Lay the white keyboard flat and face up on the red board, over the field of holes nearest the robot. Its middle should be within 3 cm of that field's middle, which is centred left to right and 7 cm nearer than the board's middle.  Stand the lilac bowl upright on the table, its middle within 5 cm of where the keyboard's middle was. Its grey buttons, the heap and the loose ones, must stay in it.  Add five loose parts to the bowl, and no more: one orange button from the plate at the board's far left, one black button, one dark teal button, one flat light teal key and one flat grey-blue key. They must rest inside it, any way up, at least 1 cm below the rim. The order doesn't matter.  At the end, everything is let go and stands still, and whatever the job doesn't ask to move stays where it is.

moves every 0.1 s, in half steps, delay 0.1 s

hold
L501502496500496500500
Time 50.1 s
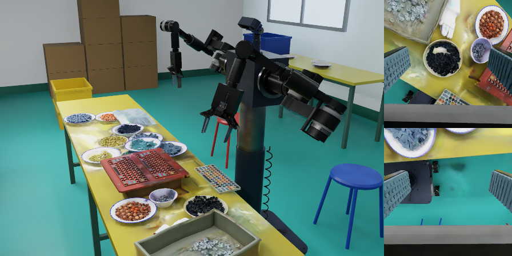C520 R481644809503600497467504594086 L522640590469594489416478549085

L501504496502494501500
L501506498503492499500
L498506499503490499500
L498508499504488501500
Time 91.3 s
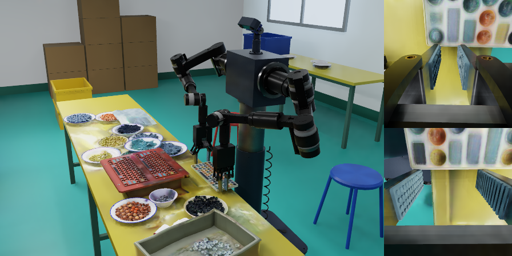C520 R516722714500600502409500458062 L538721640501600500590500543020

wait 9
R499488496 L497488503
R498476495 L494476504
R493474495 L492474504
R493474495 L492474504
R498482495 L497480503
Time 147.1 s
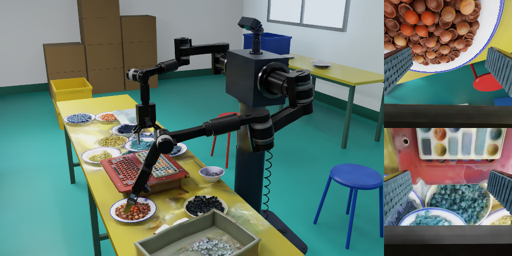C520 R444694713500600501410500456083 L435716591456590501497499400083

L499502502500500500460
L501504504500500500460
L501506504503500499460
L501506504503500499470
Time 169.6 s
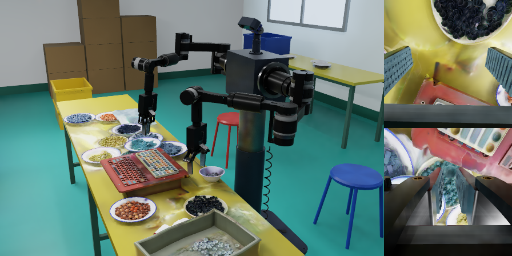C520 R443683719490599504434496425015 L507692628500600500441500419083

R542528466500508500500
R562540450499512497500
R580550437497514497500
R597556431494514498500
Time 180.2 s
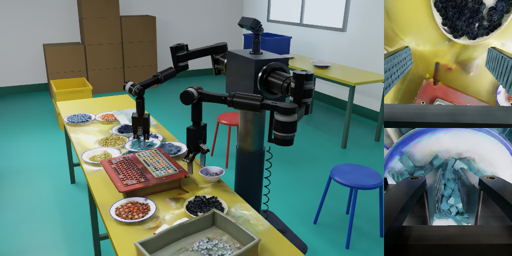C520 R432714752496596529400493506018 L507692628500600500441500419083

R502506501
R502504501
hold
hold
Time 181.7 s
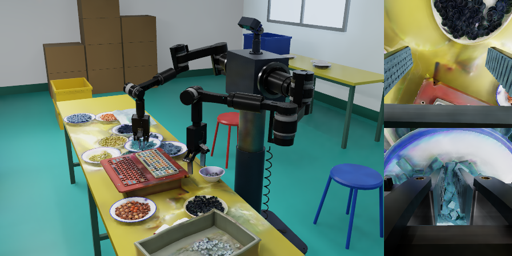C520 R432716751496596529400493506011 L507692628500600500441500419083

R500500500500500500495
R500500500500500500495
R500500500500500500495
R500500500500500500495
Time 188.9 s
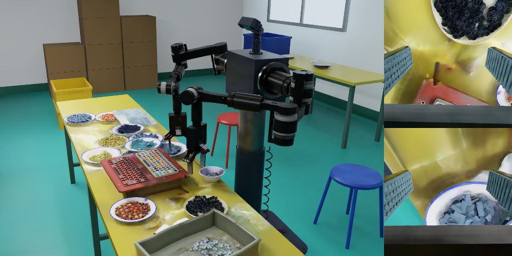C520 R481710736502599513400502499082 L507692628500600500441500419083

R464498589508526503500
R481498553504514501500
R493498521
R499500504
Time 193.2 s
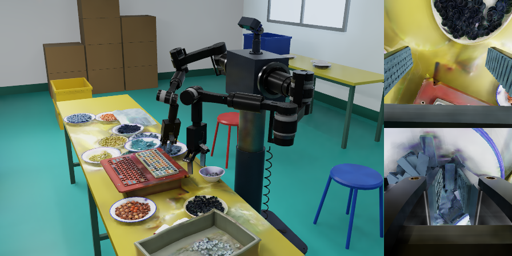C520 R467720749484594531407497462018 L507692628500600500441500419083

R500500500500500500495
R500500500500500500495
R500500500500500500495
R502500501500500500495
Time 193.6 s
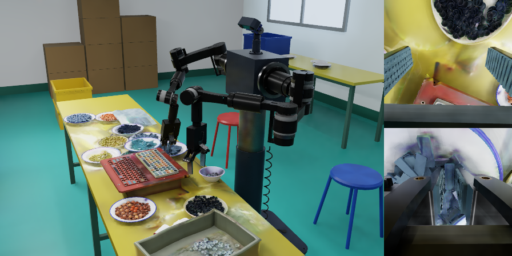C520 R467720749484594531408497462011 L507692628500600500441500419083

R502500501500500500495
R500500500500500500495
R500500500500500500495
R500500500500500500508
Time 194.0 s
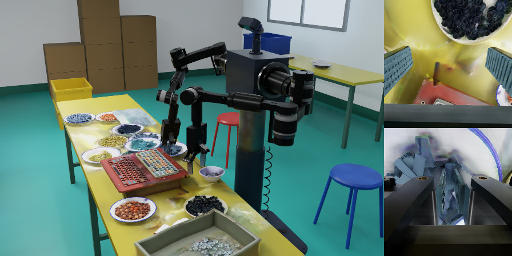C520 R467720749484594531408497462010 L507692628500600500441500419083

R500496500
R500492500
R500482500
R498474499
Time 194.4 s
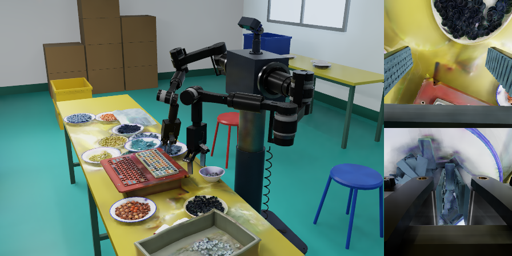C520 R468719748484594530408497462010 L507692628500600500441500419083

R498472499
R498472499
R498476499
R500488500
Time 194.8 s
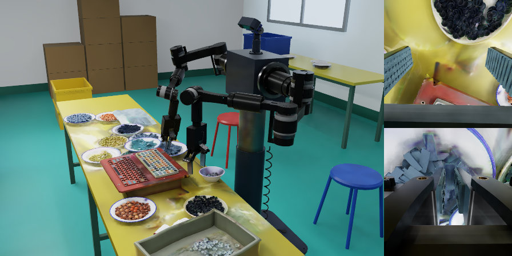C520 R468713748484594530408497462010 L507692628500600500441500419083

hold
hold
hold
R510500478496498499500
R542504417486492493500
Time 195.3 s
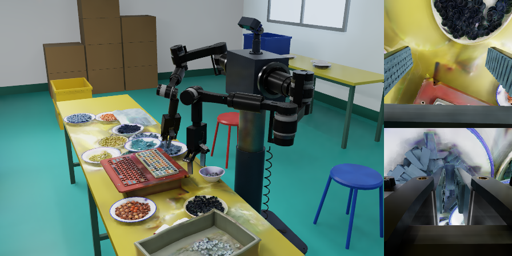C520 R470713744485595528408497461010 L507692628500600500441500419083

R587506346476484485500
R631500298467476480500
R669486278464474476500
R689472285464476475500
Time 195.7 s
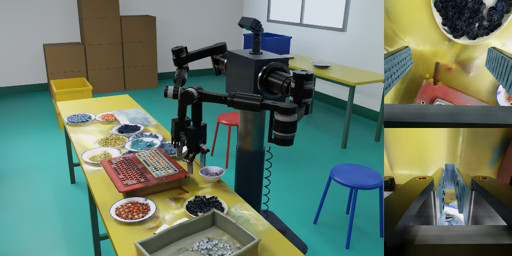C520 R494712707496600506414500449010 L507692628500600500441500419083

R689462315468478476500
R660462362475482480500
R601474419485488488500
R540490470493496495500
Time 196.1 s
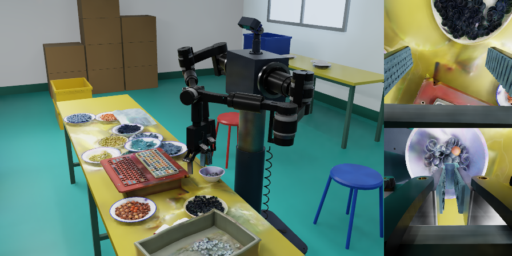C520 R527705676511599487422501438010 L507692628500600500441500419083

R508498494
hold
hold
hold
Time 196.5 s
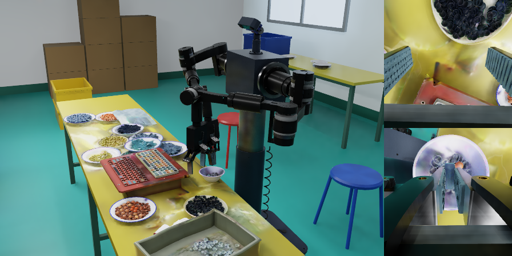C520 R528705676511598487422501438010 L507692628500600500441500419083

R500512500
R501524503
R503528503
R501528503
R502528501
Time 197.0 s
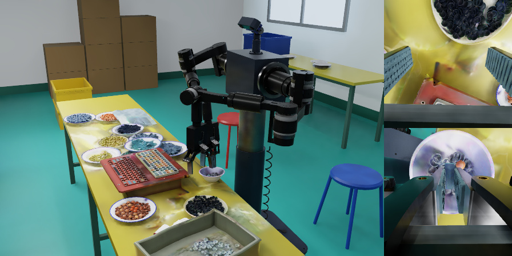C520 R528711677511598486421500438010 L507692628500600500441500419083

R504528501
R504522501
R502518501
R500518500
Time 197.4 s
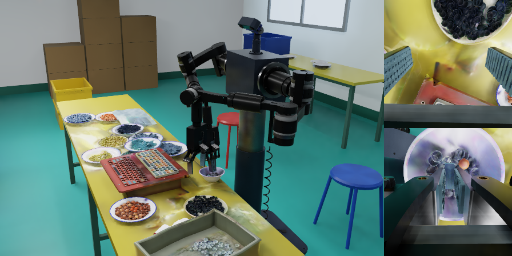C520 R528716677511598487421501438010 L507692628500600500441500419083

R500512500500500500514
R500504500500500500514
R500500500500500500511
hold
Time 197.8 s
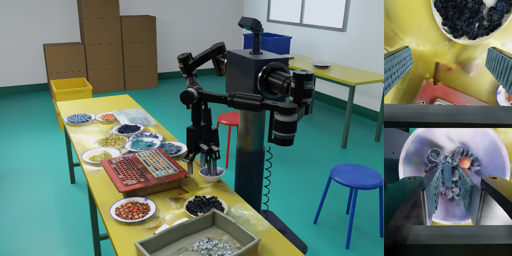C520 R528717677511598487421501439022 L507692628500600500441500419083

hold
hold
hold
R500488500
R500476500
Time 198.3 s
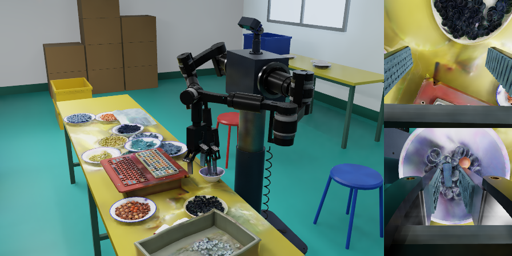C520 R528716677511598486421501438022 L507692628500600500441500419083

R498472499
R500472500500500500540
R500472500500500500540
R498480499500500500540
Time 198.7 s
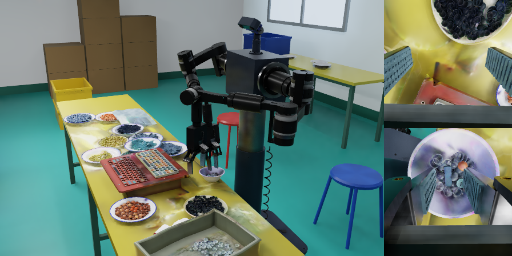C520 R528710676512598486422501438058 L507692628500600500441500419083

R497480501500500500532
R499474502500500500520
R500484500499500502511
R500496500
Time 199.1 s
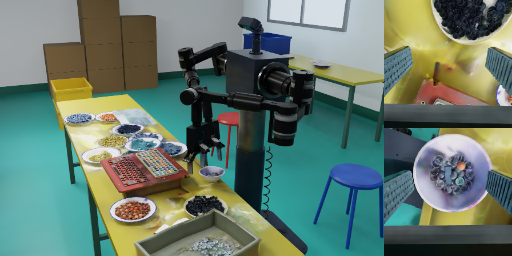C520 R528706676511598486422500438082 L507692628500600500441500419083

hold
hold
hold
R480500508502504501500
R428500534506512502500
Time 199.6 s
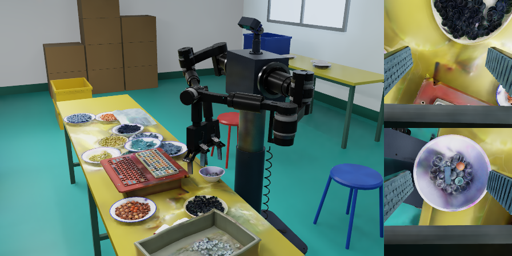C520 R527706677511598486421500439082 L507692628500600500441500419083

R369496568511522504500
R328486600513532507500
R311474626513538507500
R313462643513542507500
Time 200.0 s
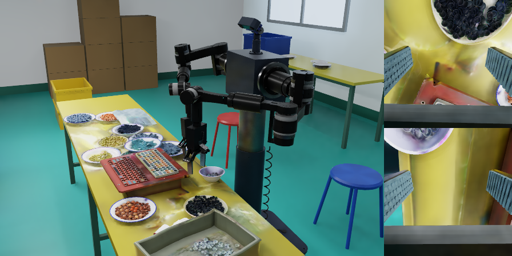C520 R489702701504600495408501461082 L507692628500600500441500419083

R336454645511542506500
R367454633509536505500
R404460608506528502500
R447474566502516501500
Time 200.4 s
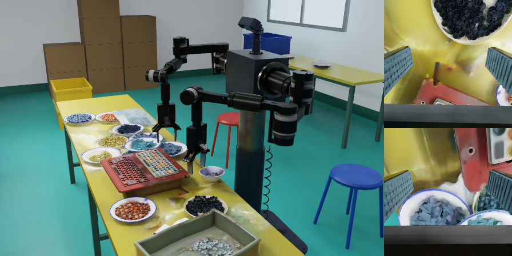C520 R465694725500600500401500483082 L507692628500600500441500419083

R480490525500506500500
R499498504
hold
hold
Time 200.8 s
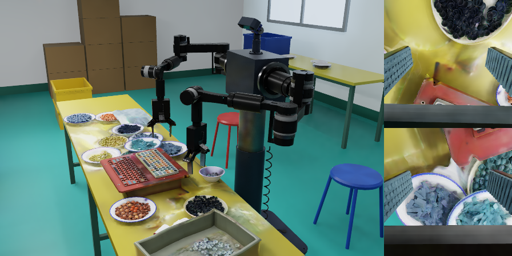C520 R462693729500600500401500486082 L507692628500600500441500419083

hold
hold
hold
hold
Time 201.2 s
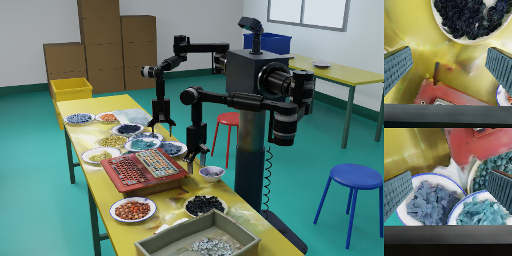C520 R462693729500600500401500486082 L507692628500600500441500419083

hold
hold
hold
hold
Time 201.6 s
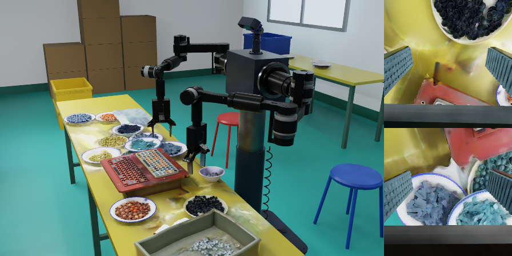C520 R462693729500600500401500486082 L507692628500600500441500419083

hold
hold
hold
hold
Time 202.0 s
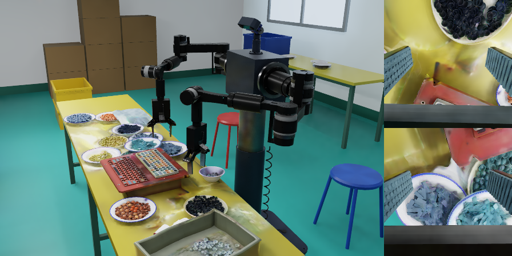C520 R462693729500600500401500486082 L507692628500600500441500419083

done
